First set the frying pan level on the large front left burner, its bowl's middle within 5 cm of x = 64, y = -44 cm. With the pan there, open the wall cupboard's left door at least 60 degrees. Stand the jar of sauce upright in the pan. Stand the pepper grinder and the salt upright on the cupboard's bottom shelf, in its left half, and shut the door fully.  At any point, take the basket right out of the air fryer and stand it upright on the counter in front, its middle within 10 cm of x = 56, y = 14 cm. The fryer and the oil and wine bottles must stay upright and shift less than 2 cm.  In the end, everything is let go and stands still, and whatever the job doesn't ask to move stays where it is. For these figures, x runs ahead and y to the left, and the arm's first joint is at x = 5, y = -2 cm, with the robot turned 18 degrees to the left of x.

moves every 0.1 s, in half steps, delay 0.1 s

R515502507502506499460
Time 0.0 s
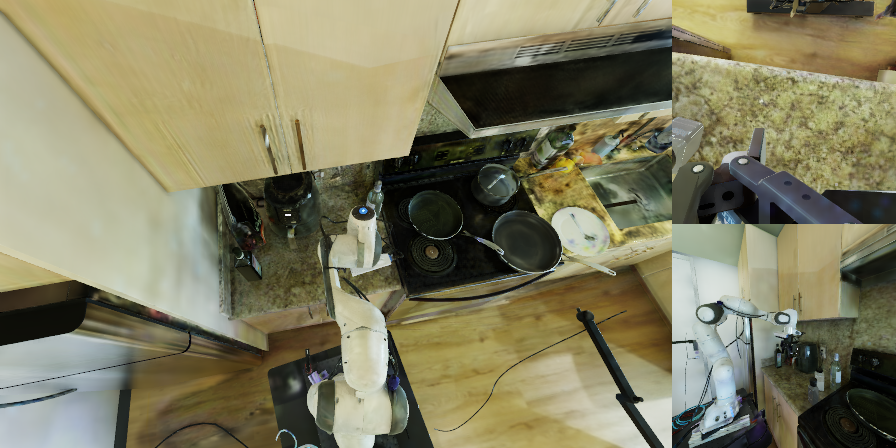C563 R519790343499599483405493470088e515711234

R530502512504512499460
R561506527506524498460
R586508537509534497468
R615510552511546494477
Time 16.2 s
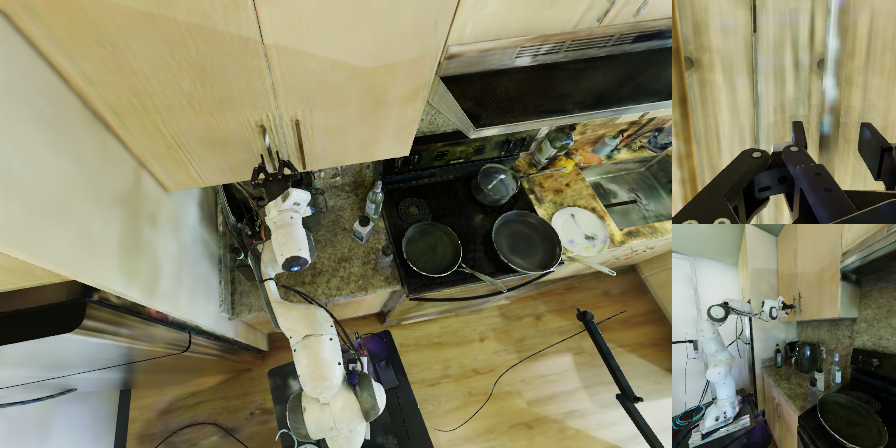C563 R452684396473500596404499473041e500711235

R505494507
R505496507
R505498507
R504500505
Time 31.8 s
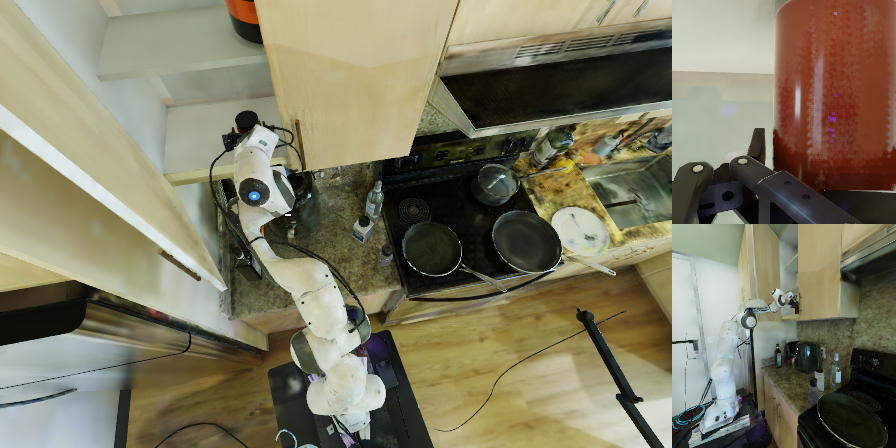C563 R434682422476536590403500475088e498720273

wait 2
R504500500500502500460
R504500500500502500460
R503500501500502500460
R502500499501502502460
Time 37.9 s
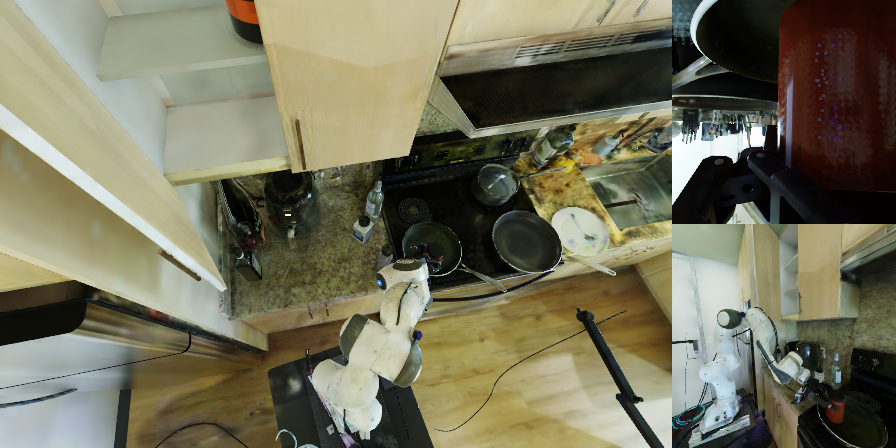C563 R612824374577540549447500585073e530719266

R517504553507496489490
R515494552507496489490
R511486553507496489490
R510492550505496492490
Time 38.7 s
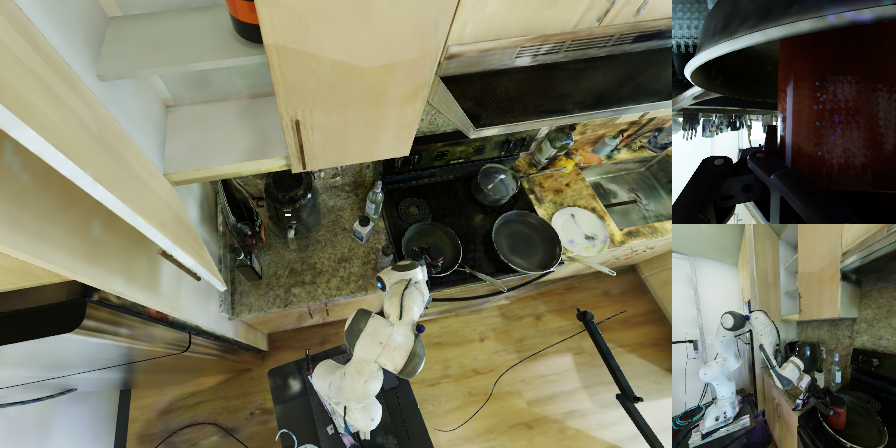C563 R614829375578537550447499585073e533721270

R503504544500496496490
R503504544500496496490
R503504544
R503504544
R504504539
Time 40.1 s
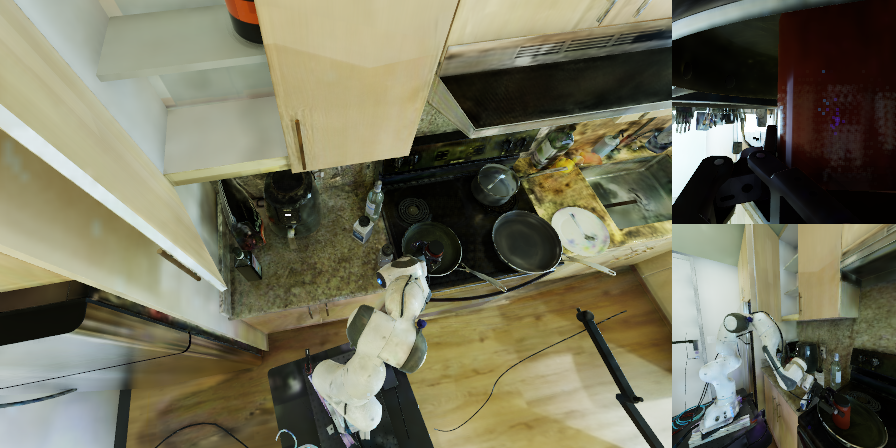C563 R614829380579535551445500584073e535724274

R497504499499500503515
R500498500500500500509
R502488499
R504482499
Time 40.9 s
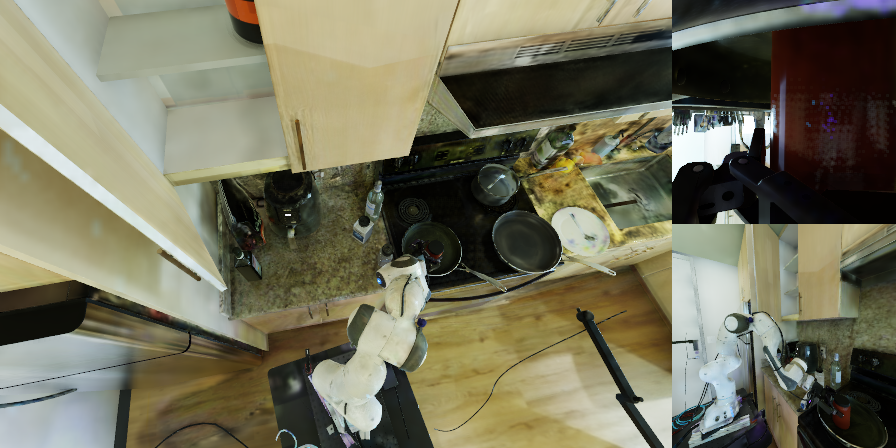C563 R613830381578535552445500583088e534723273

R413434436
R399424428
R377414432500506496500
R363408435502510493500
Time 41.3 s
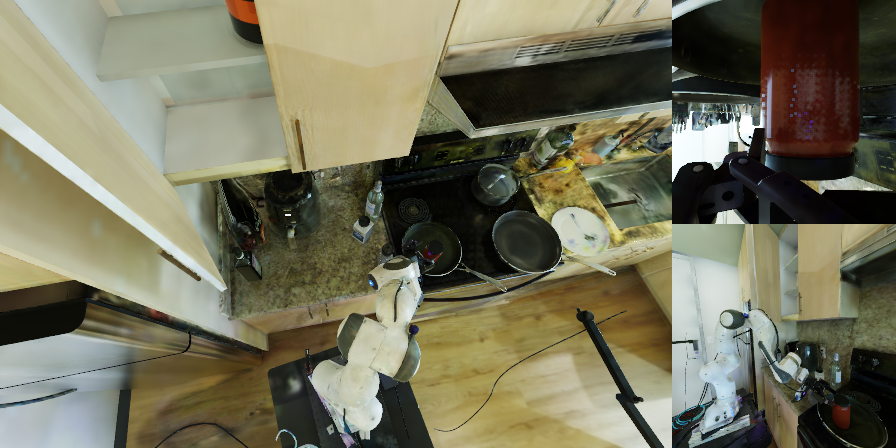C563 R602823377577536553444499583088e527718266

R348416439504512488500
R342424441506514483500
R346454441508514480500
R357478442508514476500
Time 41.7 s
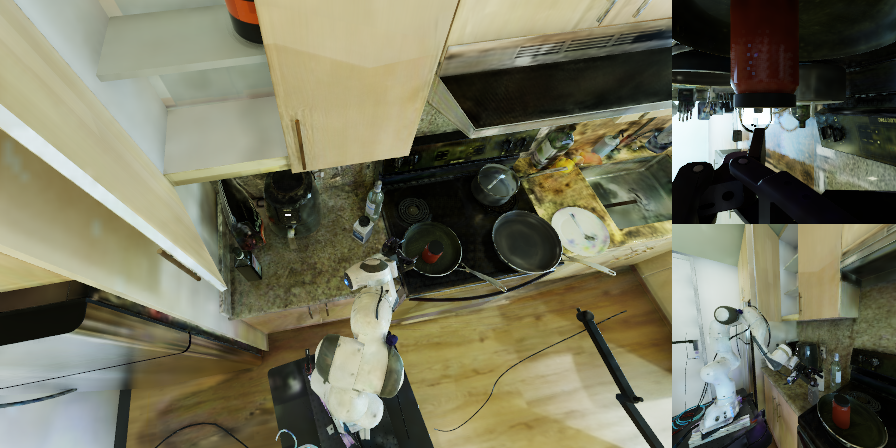C563 R579812375580532551447498584088e514713256

R376500446510512475500
R391516453510512475500
R403526461513510476500
R410536469513510478500
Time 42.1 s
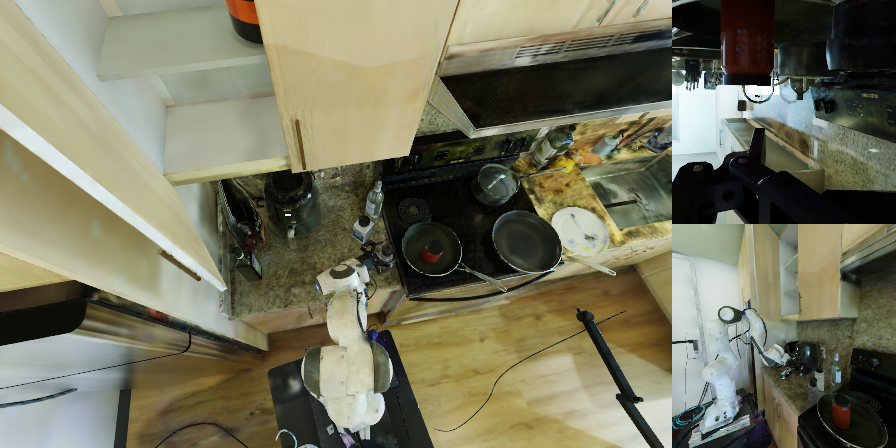C563 R557811371584520550449500586088e507713255

R416542473514510480500
R419544477514510480500
R429540481513510483500
R436536487512510485500
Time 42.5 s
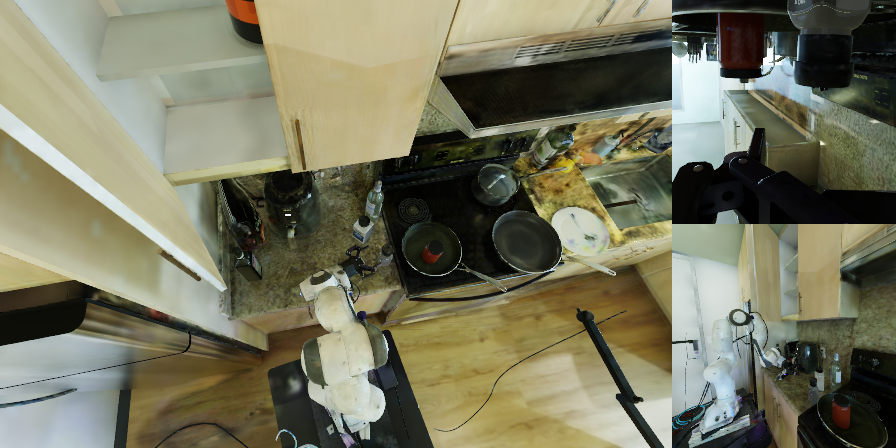C563 R543816368586508550450501586088e507716265

R453528489510510488500
R466520489509510490500
R483512487506508493500
R495504487505508496500
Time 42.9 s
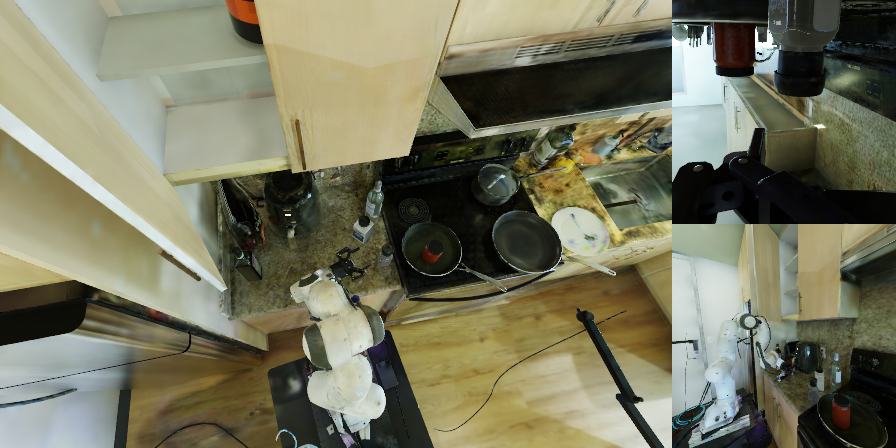C563 R534820368587502549451501587088e506720275

R503496486505508496500
R505492485505508496500
R505490483505506496500
R504492482505506496500
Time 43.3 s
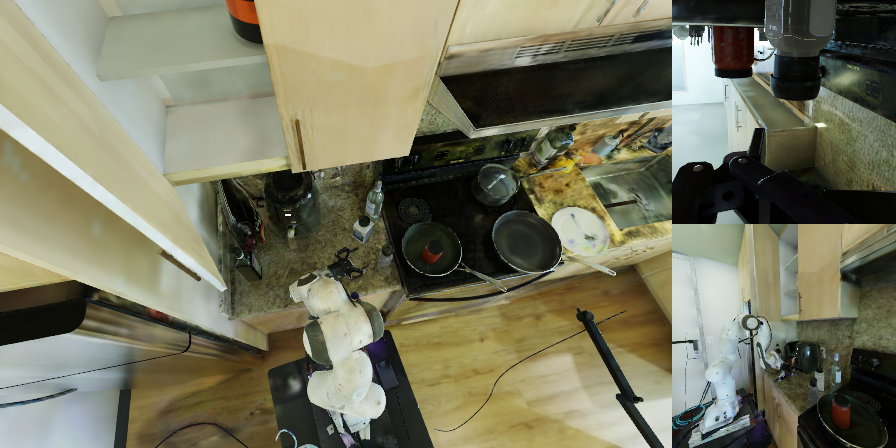C563 R534821369587501549451501587088e506721277

R503494484504506499500
R502498489
R500498494
R501498497
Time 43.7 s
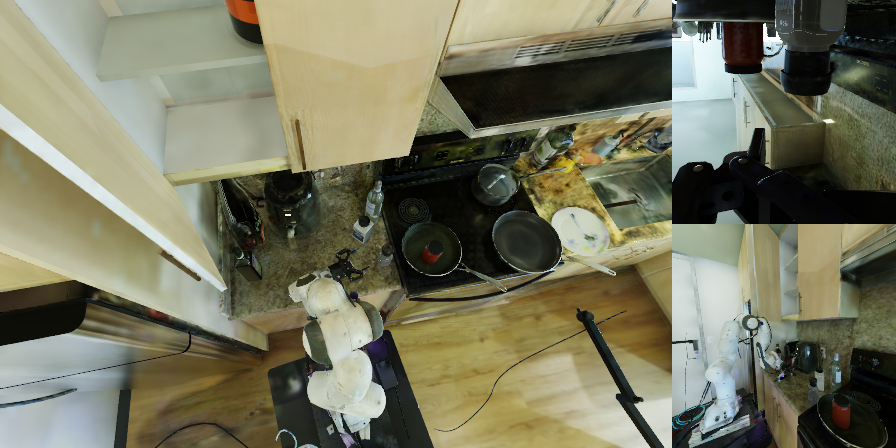C563 R534820367589500546454500589088e506721277

hold
hold
R514506503500498500495
R526512507500498500495
R548520514500496500495
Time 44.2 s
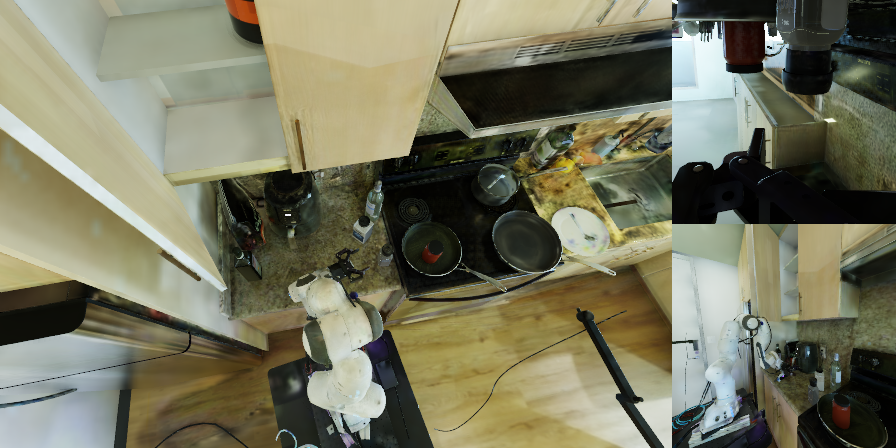C563 R534820367589500546454500589086e506722278

R565528521500494500500
R579532529500492500500
R585536533498490501500
R584532537497492503500
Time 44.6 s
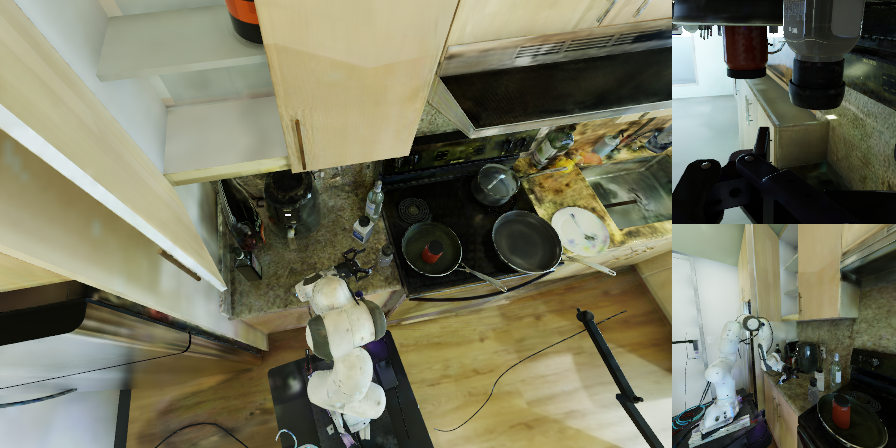C563 R542822369589498546454499589083e509723280

R581526541497492503500
R574518545497494503500
R569514549497494503500
R557514545497496503500
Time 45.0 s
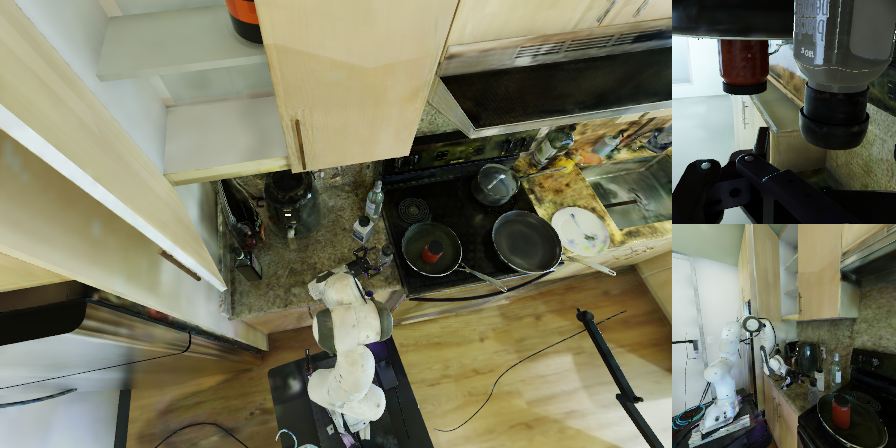C563 R554825373588497548452499588083e513724282

R549514542497496503500
R533512531497496503500
R520512525495494504500
R511510517495494504500
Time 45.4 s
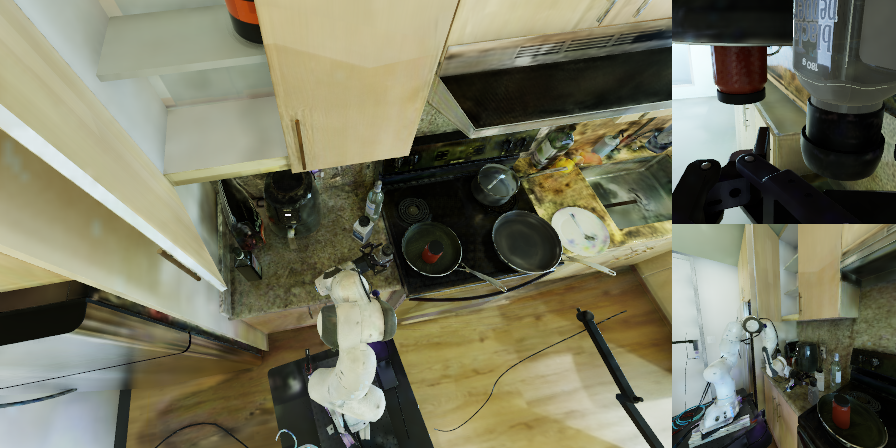C563 R560825377588497547453498588083e516725284

R507510514494494502500
R507508514494494502500e516500498
R507508514494494502500
R508506510496496501500
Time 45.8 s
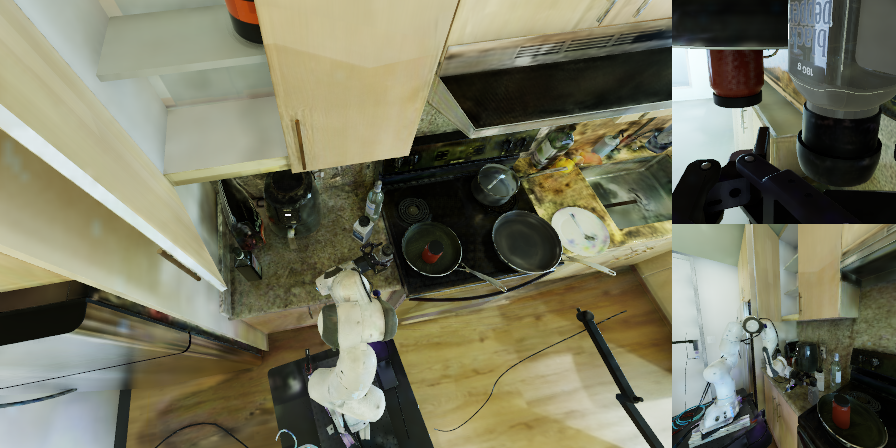C563 R561826378587498548452498587083e516726284

R505504507
R500502504
R494500502
R496500501
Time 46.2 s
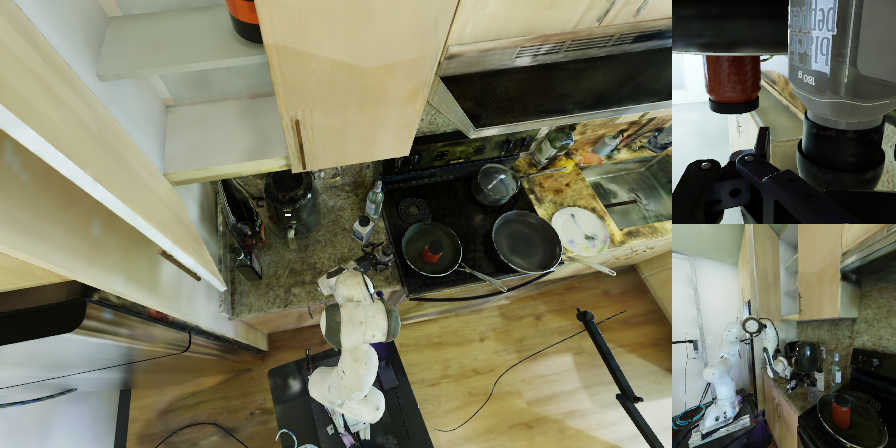C563 R562827378587499550450499587083e518726284

hold
hold
hold
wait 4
R500498500500500500460
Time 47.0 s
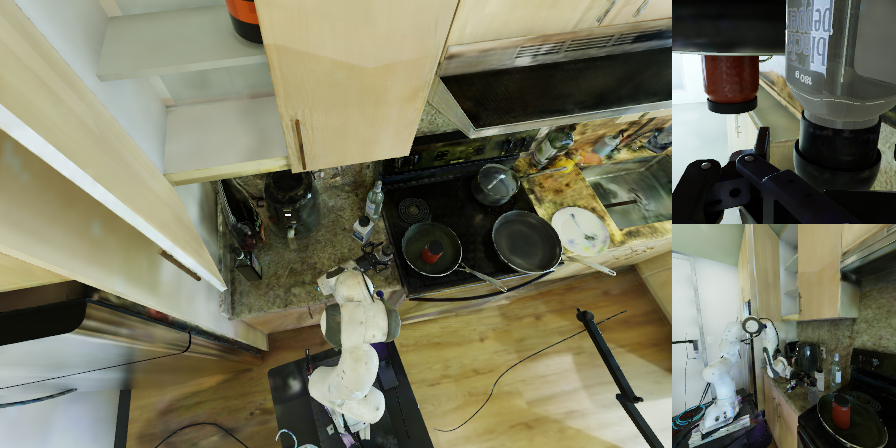C563 R561827379587499550450500587083e518726284

R500498500500500500460
R500498500500500500460
R500500500500500500460
R499500498500500500460
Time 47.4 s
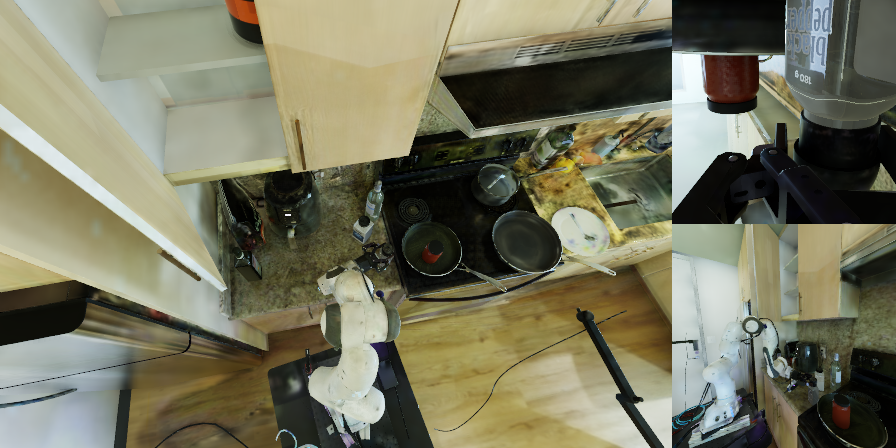C563 R561827379587499550450500587058e518726284

R499500498500500500460
R499500498500500500460
R499500498500500500460
hold
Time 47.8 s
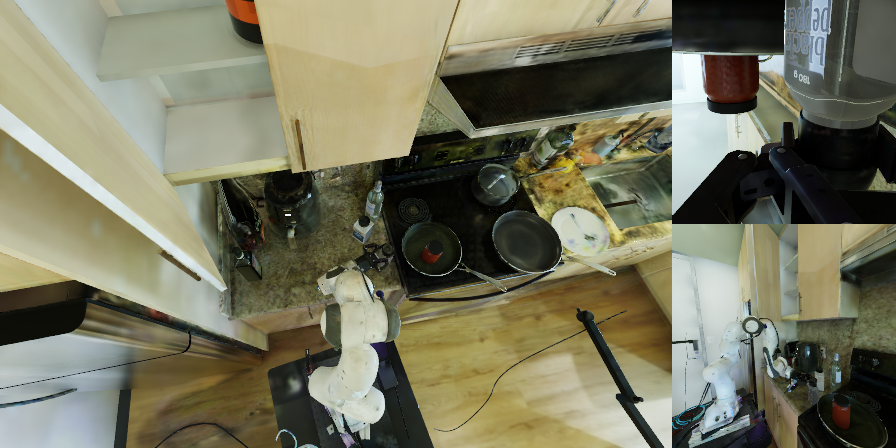C563 R561827379587499550450500587054e518725283

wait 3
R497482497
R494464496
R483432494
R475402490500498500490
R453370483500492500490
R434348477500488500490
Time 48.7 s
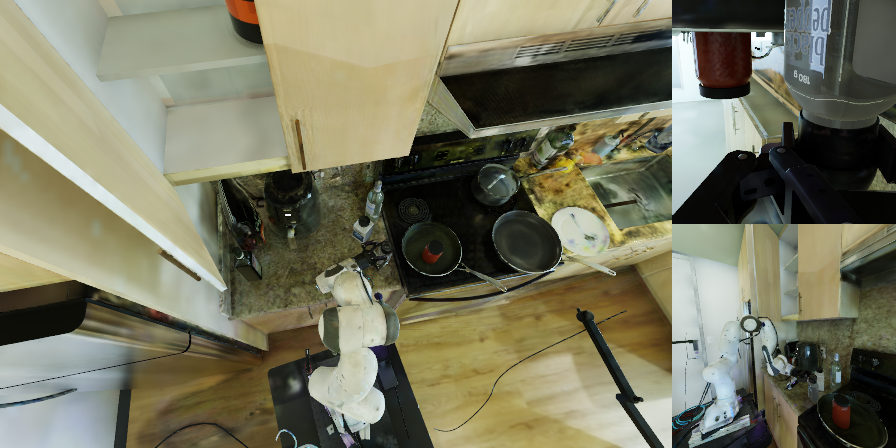C563 R559820380586499551449500586054e516723279

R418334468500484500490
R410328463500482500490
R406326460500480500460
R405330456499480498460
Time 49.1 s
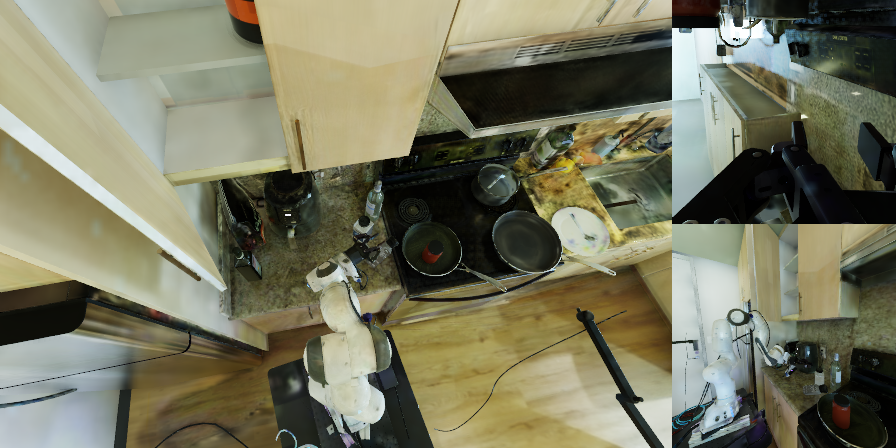C563 R547799381582500558442500582037e507714260

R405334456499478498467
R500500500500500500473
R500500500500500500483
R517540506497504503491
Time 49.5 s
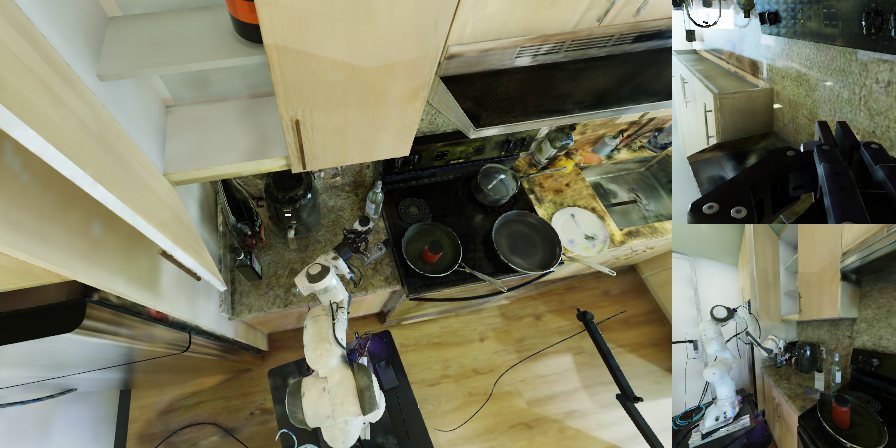C563 R535779379576499565435501576005e499712240

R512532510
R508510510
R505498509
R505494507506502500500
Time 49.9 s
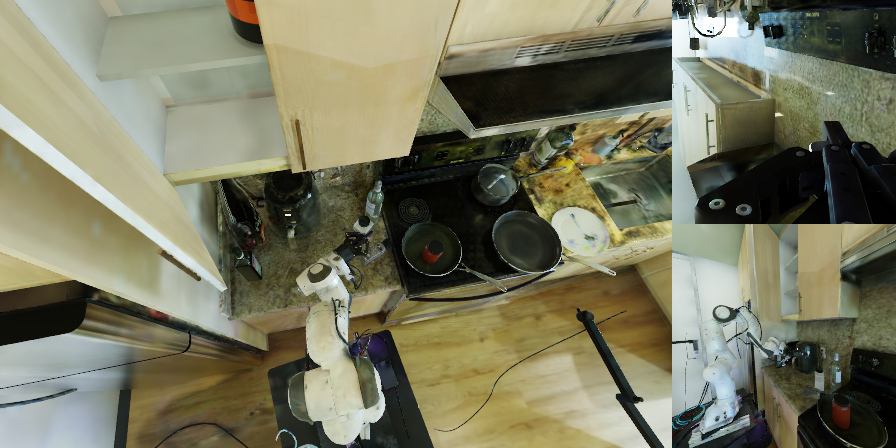C563 R537784380577501564436503577000e500712243

R504496505
R503500503
hold
hold
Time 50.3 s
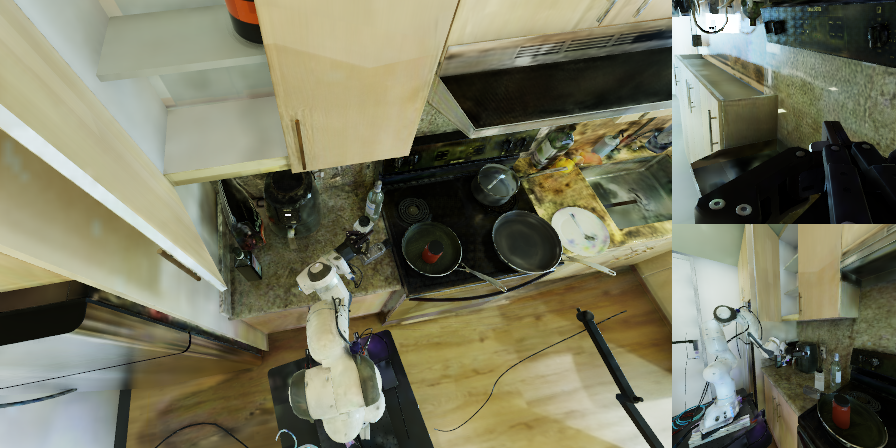C563 R537783380577500563437501577000e501712244

hold
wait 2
R495502504e502500506
R487514516e508502529
R470534534502500499500e518508566
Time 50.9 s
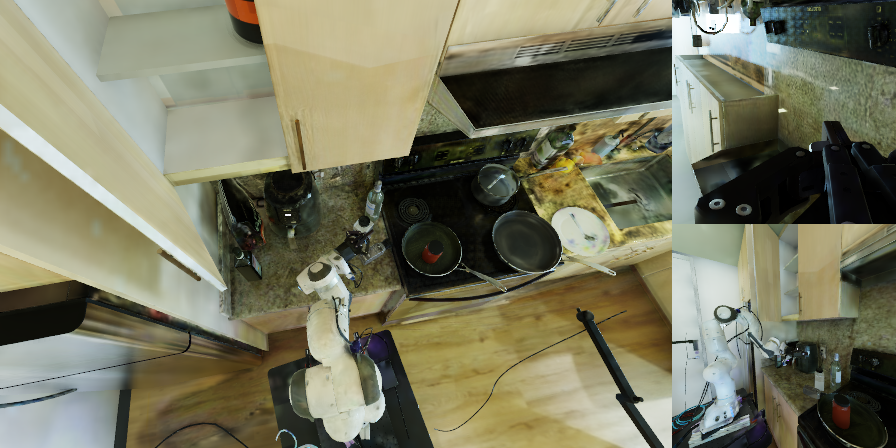C563 R538783381577500563437500577000e501712246

R451558552504502499500e527516607
R433586567e530532647
R421610574501504497500e530550674
R415628572501506497500e525570691
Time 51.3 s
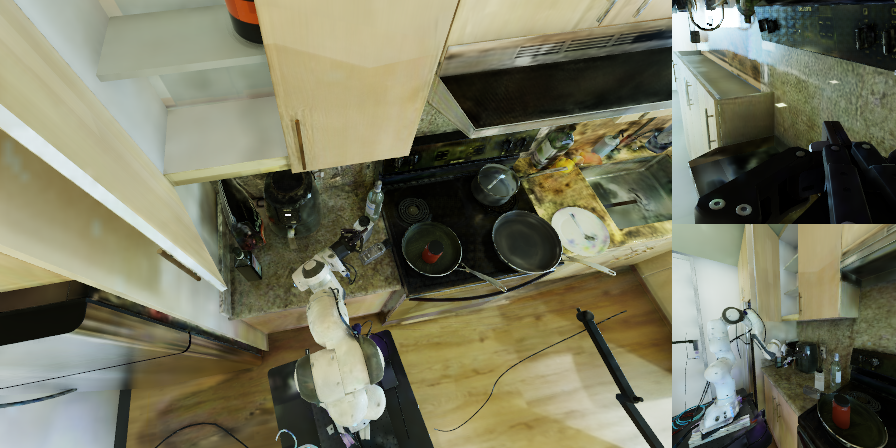C563 R531789386578497563437500578000e504714257

R414638561503508497500e519588691
R414640549504508499500e508600678
R421632533501510497500e500602656
R434610522501510497500e494594624
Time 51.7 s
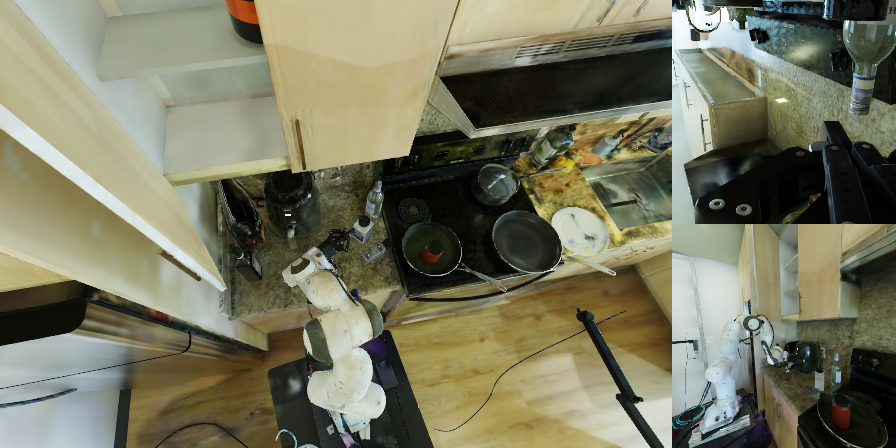C563 R519807393579493561439500579000e506724281

R452576513501508497500e492572584
R471542508e494544547
R485516506
R492498503
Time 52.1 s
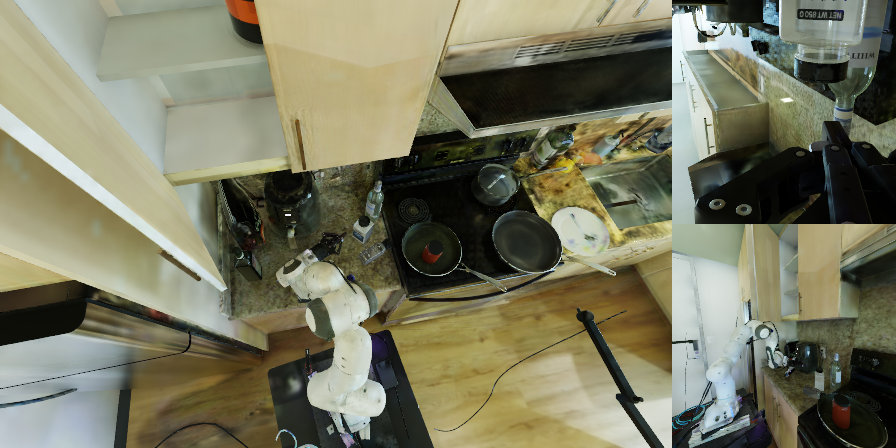C563 R512820395581492559441500581000e506734295

R492492501
R493494498
R494498496
R496500495
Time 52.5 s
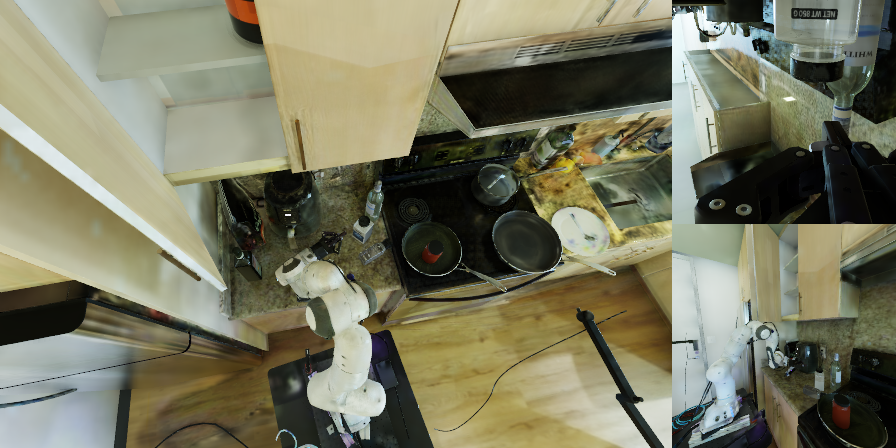C563 R512819396581492558441499581000e505735295

R500500496
R502500495
R502500495
R502500495
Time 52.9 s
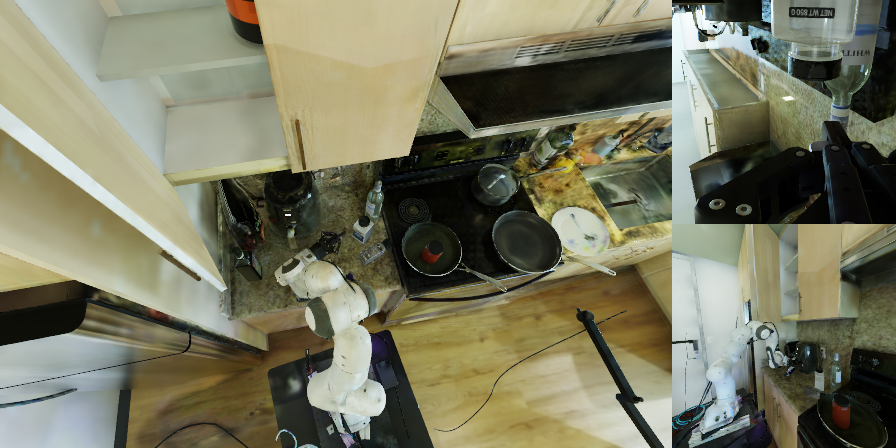C563 R511819396581492559441499581000e505735295

R502500495
hold
hold
hold
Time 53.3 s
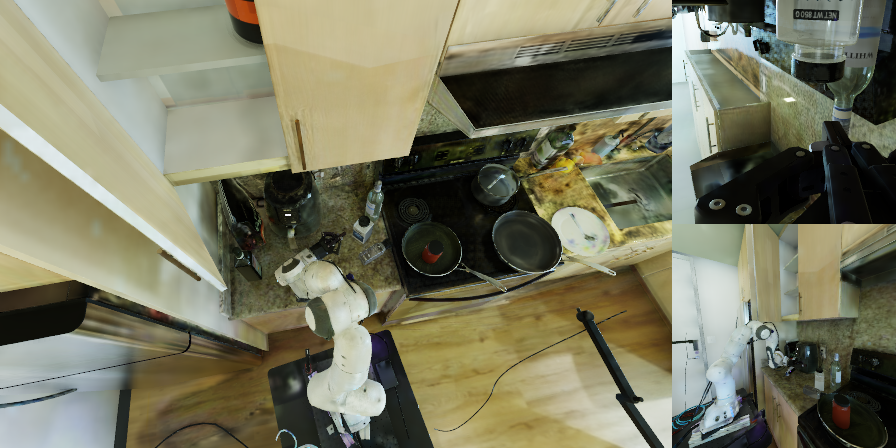C563 R511820395581492558442500581000e505735295

hold
R503500503500500500540
R508502505500500500540
R517506513500500500540
R527510520500500500540
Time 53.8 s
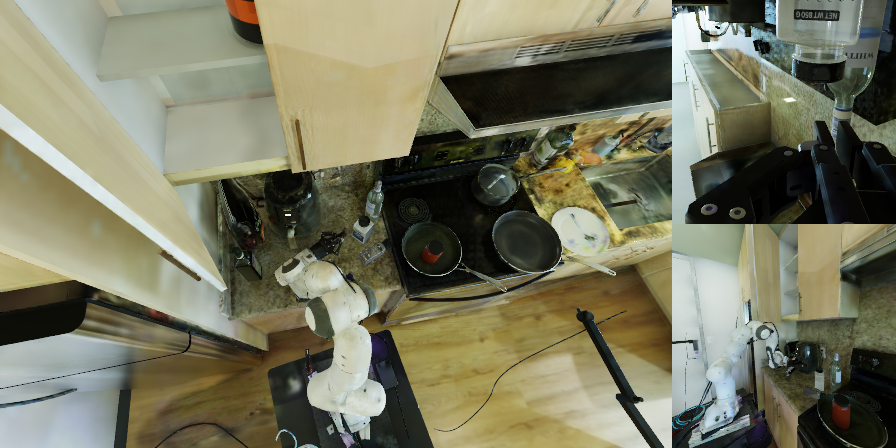C563 R512820395581492558442500581016e505735295

R537516531500500500540
R543520542501498502540
R550528554499496503540
R557534562500496504537
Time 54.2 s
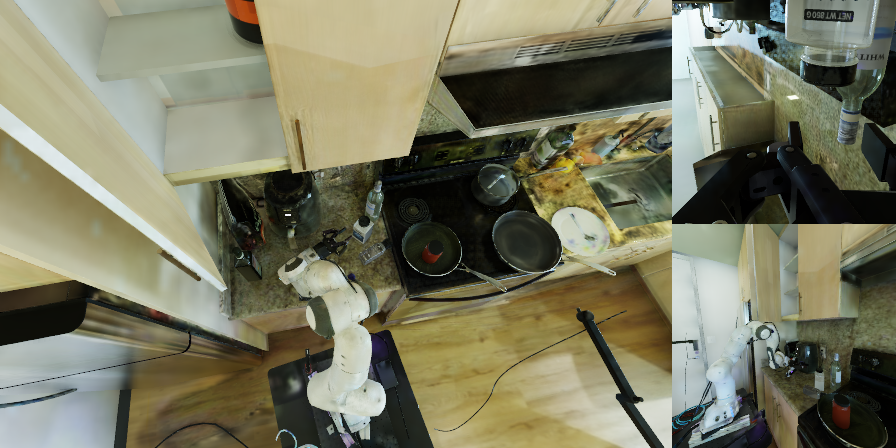C563 R516820397582491557443500582050e506736296

R565536568500496504529
R569536573499496503521
R567532571499496503512
R564528570
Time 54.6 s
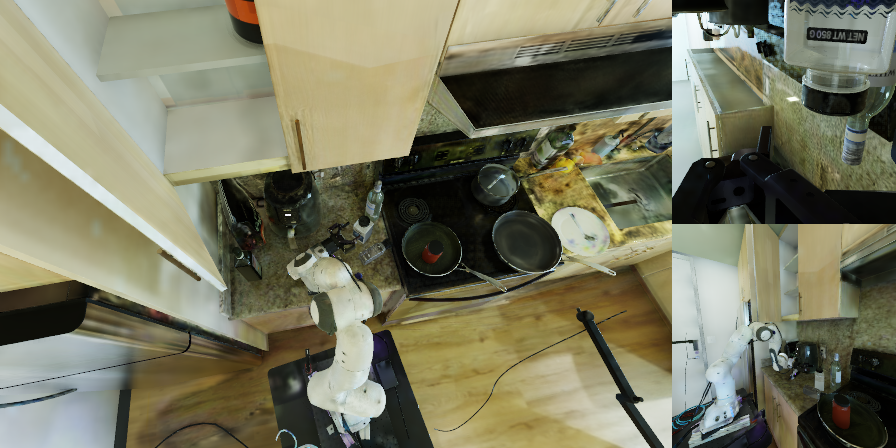C563 R525822403582491557443500582082e510738298

R558524566
R552522562
R543520554
R537520548
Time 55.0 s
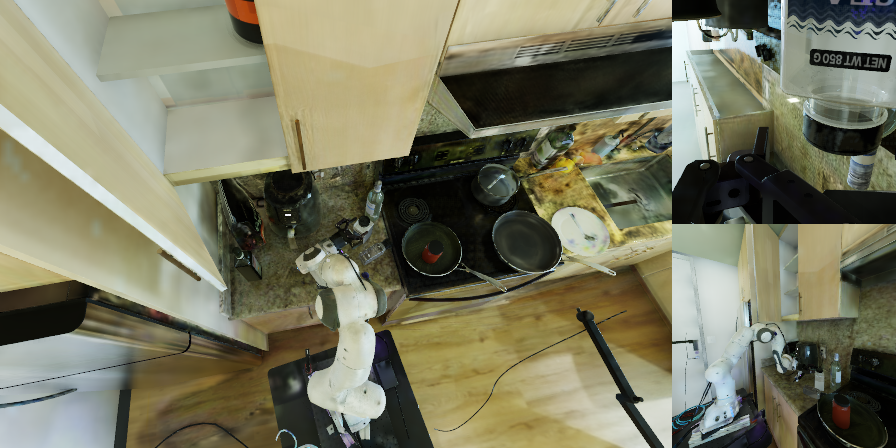C563 R534823410582491557443500582083e513740300

R525520540e529522515
R516518532e524518513
R510520526
R504518522497496503500
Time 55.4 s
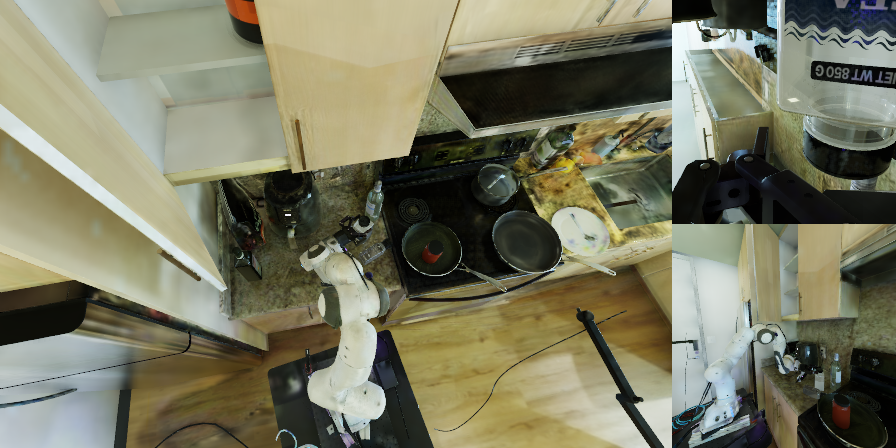C563 R537824412582491557443500582083e515741301

R501518521500496504500
R503516520500496504500
R504514518
R507512512
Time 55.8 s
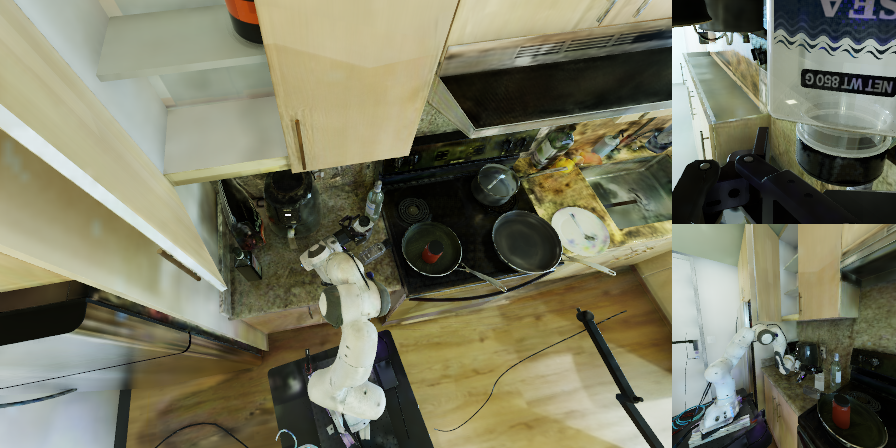C563 R537825414581492558442500582083e516742301

R503508508
hold
R496498500
R497496499
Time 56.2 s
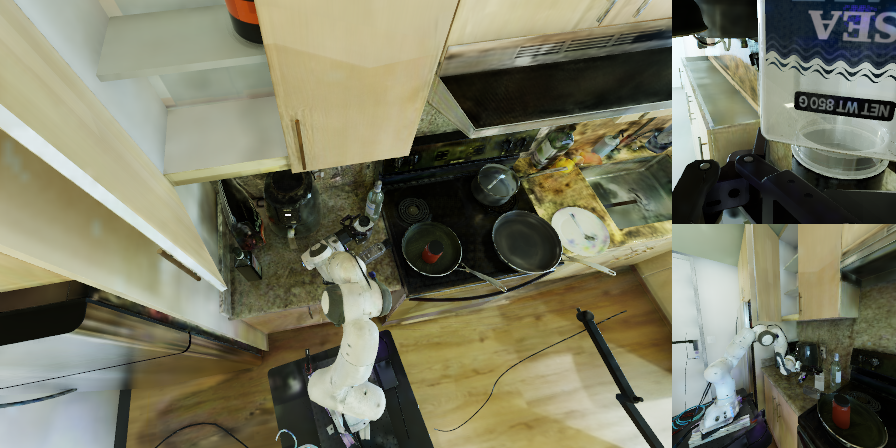C563 R538826415581493558442499581083e517743302

R499496498
R501496497
R501496497
R501496497499500498460
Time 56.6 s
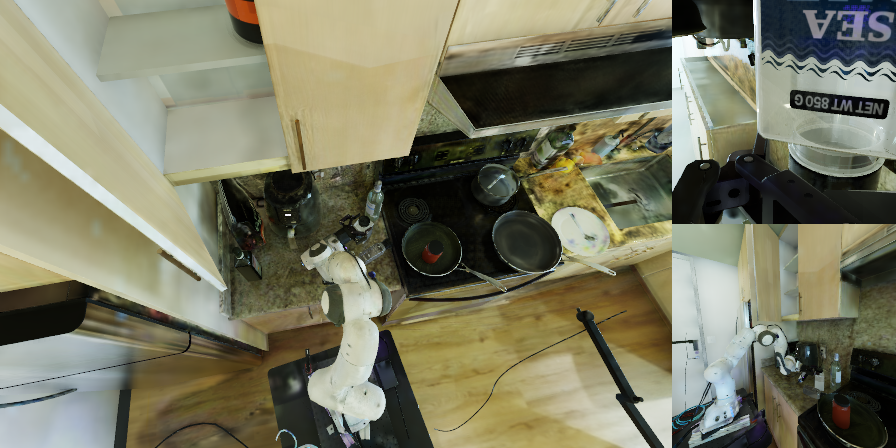C563 R537826415581493558442499581083e517743302

R501496497499500498460
R501496497499500498460
R501496497500500500460
R501496497500500500460
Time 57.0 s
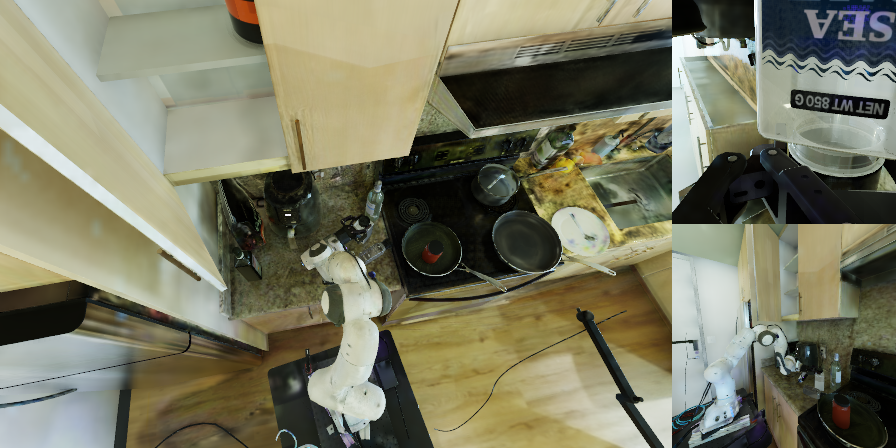C563 R537826415581493558442500581059e517743302

R501496497500500500460
R501496497500500500460
R501496497500500500460
R501496497
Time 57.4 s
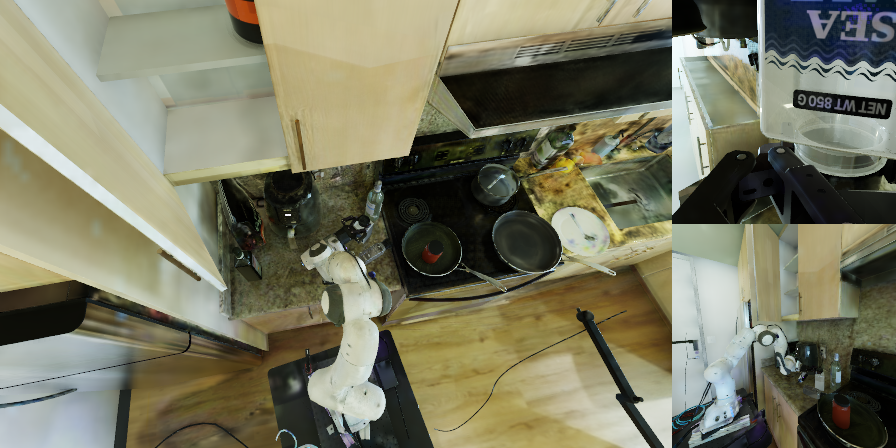C563 R537826415581493558442500581055e517743302

R501496497
R501496497
R501496497
R498478494
R495460493
R487428483
R481396477501498497490
R467362457501494497490
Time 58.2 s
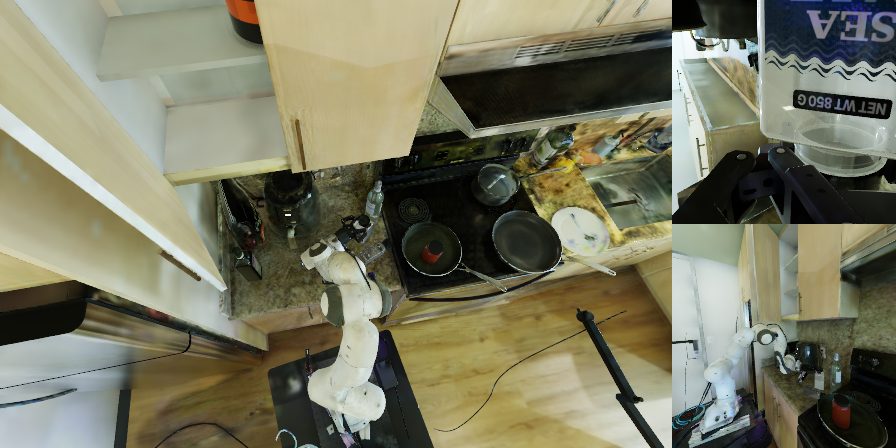C563 R537823415581494558442500581055e516740300

R455340440501490497490
R448328423501488497490
R447322413503486497490
R450324410502486495490
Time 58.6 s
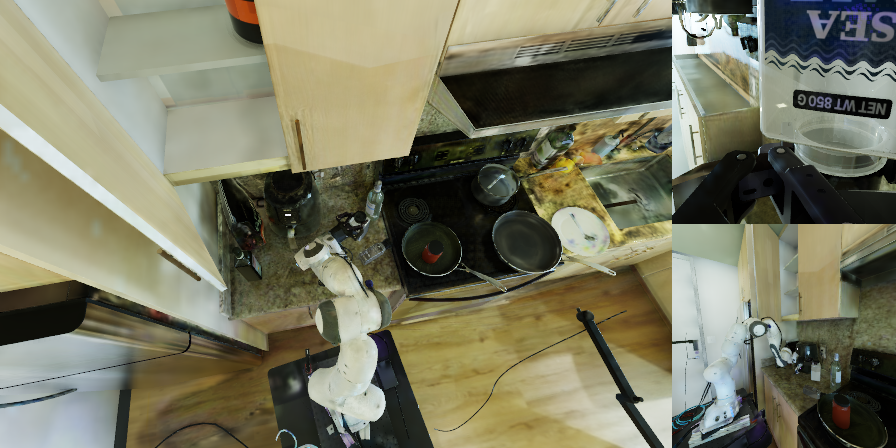C563 R530805410578495562438499578055e513728286

R452326409502486495490
R454328410502488495490
R454328410504488494490
R449324414504486494490
